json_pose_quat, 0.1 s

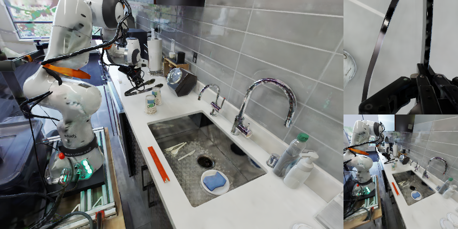R 355 557 260, 6 14 -99, -48 87 9, 7. Camera 127 -585 811, 34 75 -57, 92 -38 5
{"arm": {"position": [0.355, 0.557, 0.260], "rotation": [0.047, -0.243, 0.967, 0.059], "gripper": 0.007}}

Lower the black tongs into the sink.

{"arm": {"position": [0.328, 0.539, 0.323], "rotation": [0.034, -0.277, 0.954, 0.109], "gripper": 0.000}}
